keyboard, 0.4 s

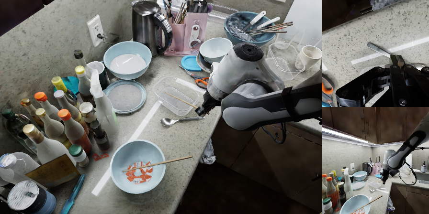R 160 693 455, -14 98 12, -76 -3 -65, 5. Camera 790, 0 82 57, 100 0 0

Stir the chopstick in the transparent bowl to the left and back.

> a32 f11 s10 i1 e12 j1 x5
